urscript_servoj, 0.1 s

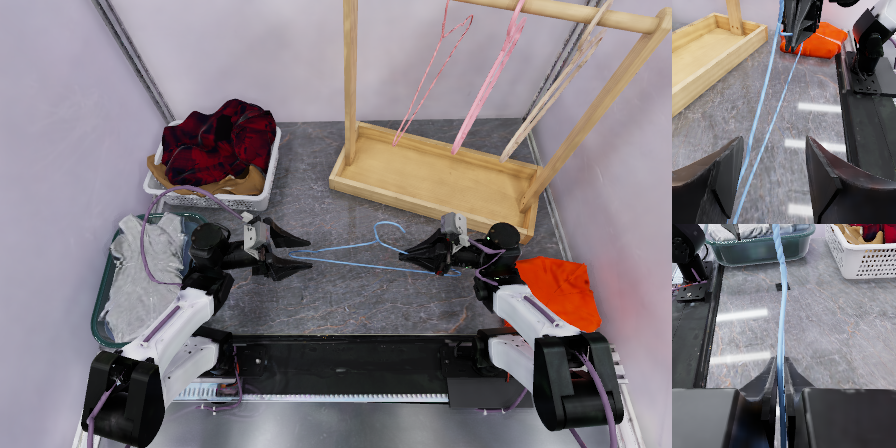R joints 5 60 14 44 -76 -1, 197 -119 181, 14 99 0, 99 -14 -1, 4. L joints -13 53 18 34 69 1, 189 98 208, 13 -99 0, -99 -13 1, 48. Camera -162 1 967, 49 4 -87, 1 -100 -4
servoj([0.0878, 1.0439, 0.2500, 0.7595, -1.3333, -0.0204]) # right
rq_move(244) # right
servoj([-0.2335, 0.9264, 0.3199, 0.5981, 1.2056, 0.0097]) # left
rq_move(111) # left

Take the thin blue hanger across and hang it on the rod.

servoj([0.1533, 1.0735, 0.3020, 0.6776, -1.4016, -0.0896]) # right
rq_move(255) # right
servoj([-0.1809, 1.0385, 0.2540, 0.7702, 1.3641, 0.0298]) # left
rq_move(110) # left
